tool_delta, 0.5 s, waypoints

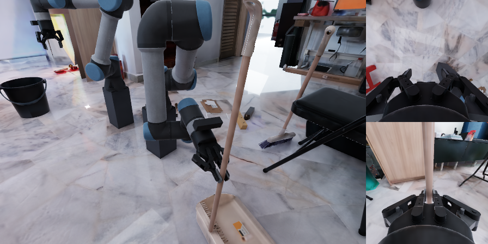R 111 409 405, 33 38 -86, -92 -7 -39, 16. L -821 181 1273, 4 100 -2, 51 0 86, 85. Camera 770, 0 49 87, 100 0 0

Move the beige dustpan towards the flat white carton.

R527502488500501500484
